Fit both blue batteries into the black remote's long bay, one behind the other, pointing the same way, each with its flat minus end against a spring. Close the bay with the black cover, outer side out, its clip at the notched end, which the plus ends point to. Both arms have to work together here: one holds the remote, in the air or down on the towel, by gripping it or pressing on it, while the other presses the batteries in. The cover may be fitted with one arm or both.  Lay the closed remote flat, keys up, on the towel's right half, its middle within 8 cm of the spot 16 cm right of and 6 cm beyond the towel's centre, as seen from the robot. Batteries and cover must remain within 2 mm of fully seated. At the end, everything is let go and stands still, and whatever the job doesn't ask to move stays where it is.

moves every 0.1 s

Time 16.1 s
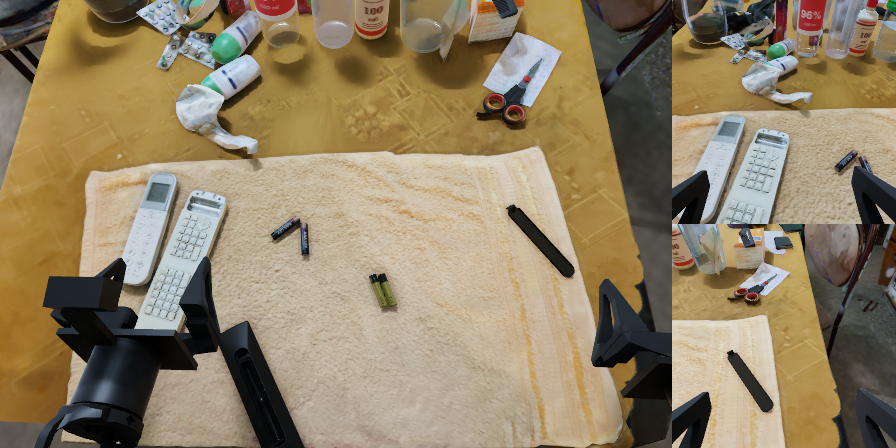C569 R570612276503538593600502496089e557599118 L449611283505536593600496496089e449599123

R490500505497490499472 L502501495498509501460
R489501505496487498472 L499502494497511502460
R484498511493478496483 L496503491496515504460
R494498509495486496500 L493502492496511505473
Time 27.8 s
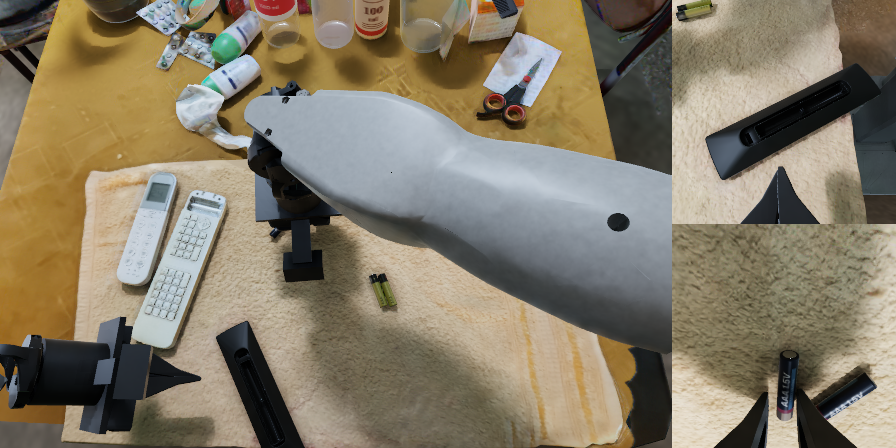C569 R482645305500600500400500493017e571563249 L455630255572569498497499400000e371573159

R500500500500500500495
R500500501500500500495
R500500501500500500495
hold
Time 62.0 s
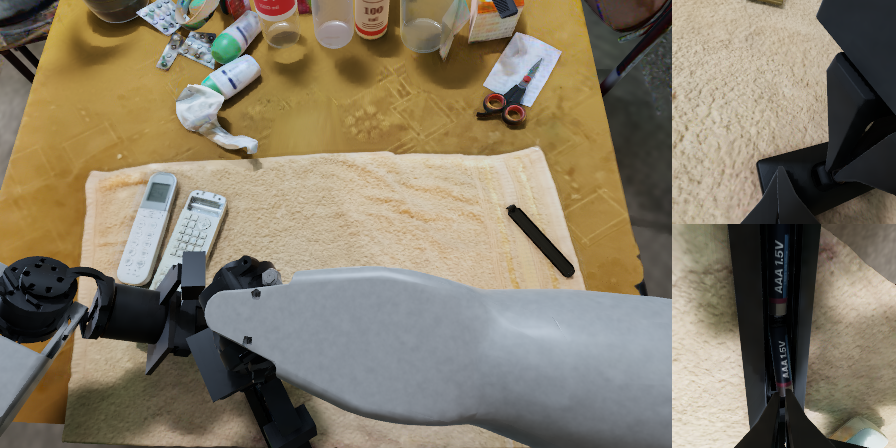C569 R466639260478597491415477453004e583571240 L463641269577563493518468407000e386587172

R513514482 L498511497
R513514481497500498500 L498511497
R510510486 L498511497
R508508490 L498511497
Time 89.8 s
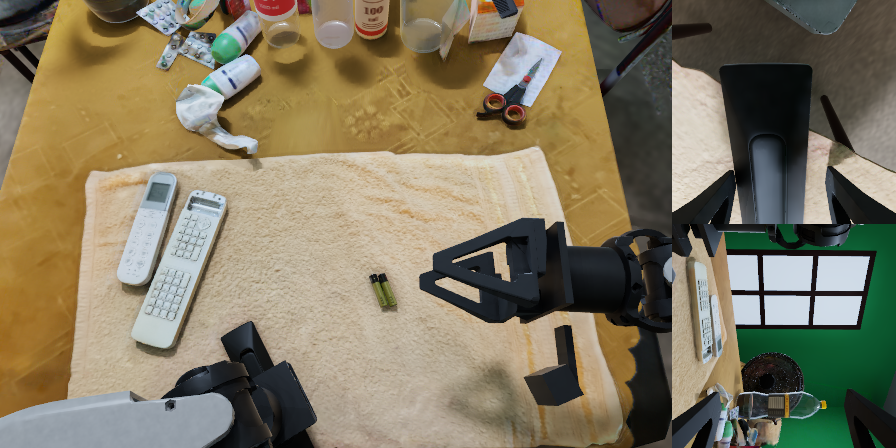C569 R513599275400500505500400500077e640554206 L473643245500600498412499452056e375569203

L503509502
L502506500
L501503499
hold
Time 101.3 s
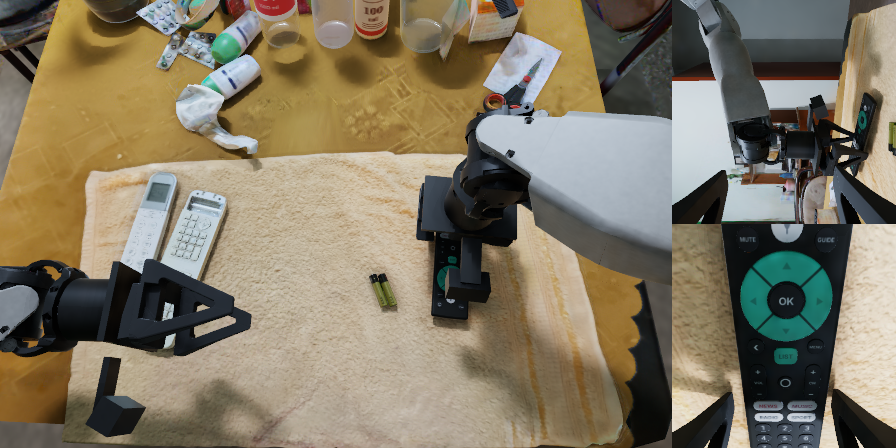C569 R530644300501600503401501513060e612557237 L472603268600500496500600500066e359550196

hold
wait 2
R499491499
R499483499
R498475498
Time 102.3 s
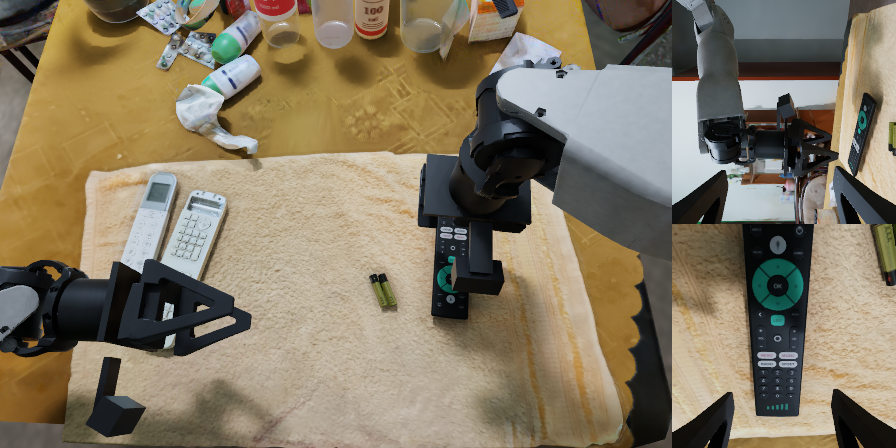C569 R528628299500600503401500512060e615551238 L472603268600500496500600500066e359550196

R502491502e502501498
R502502499
R503507494
R502504497
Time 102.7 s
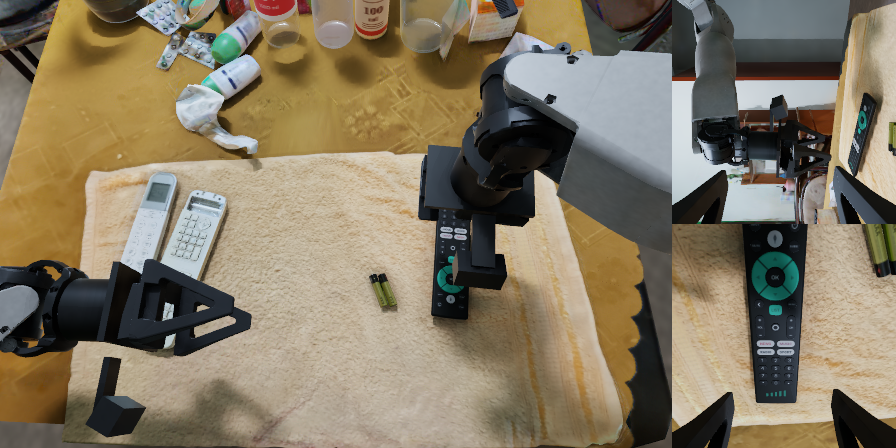C569 R528626299500600503401499512060e616551237 L472603268600500496500600500066e359550196

hold
hold
hold
hold
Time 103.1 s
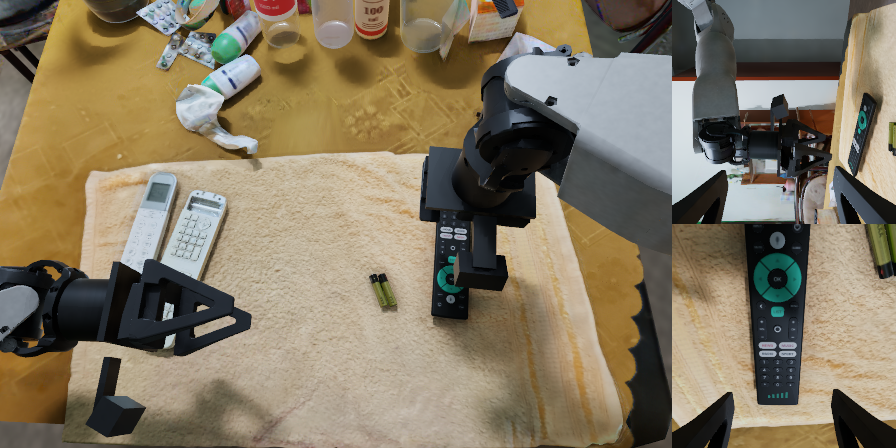C569 R528626299500600503401500512060e616551237 L472603268600500496500600500066e359550196

hold
hold
hold
hold
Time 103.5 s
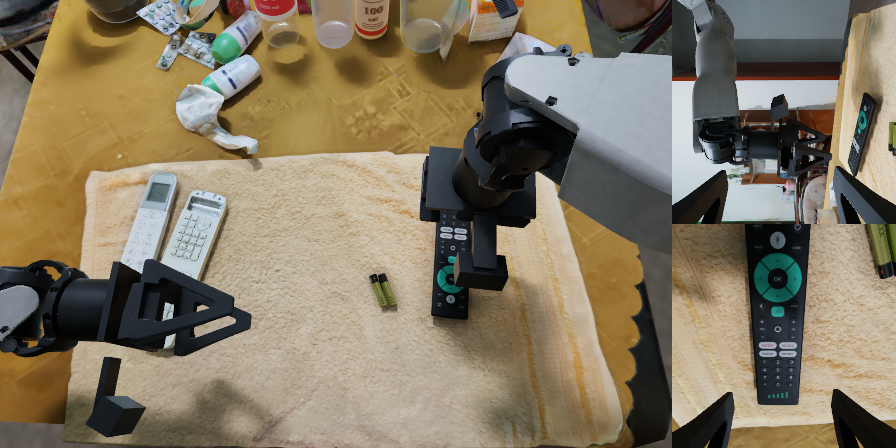C569 R528626299500600503401500512060e616551237 L472603268600500496500600500066e359550196

hold
hold
hold
hold
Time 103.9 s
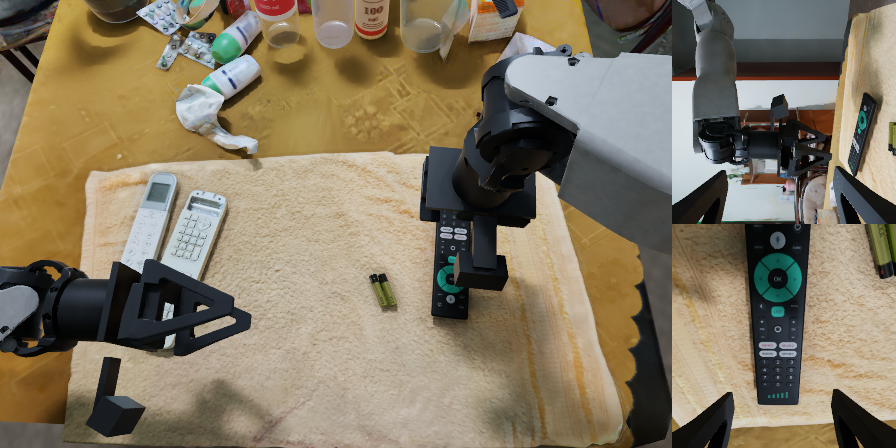C569 R528626299500600503401500512060e616551237 L472603268600500496500600500066e359550196

hold
hold
hold
hold
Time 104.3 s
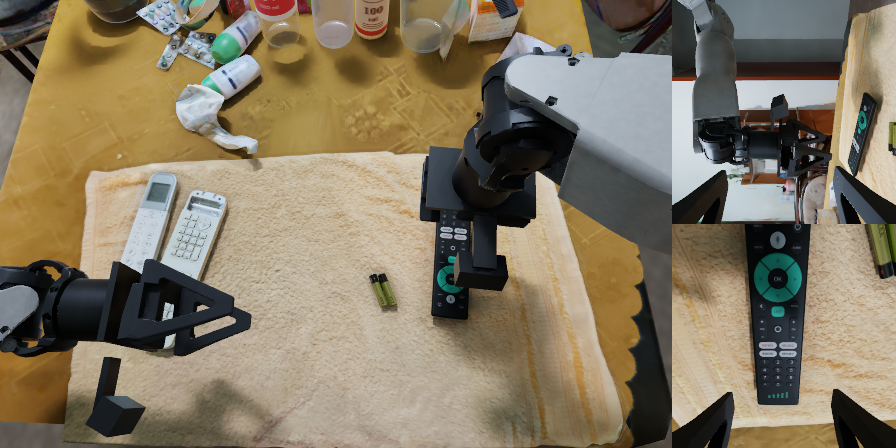C569 R528626299500600503401500512060e616551237 L472603268600500496500600500066e359550196

done
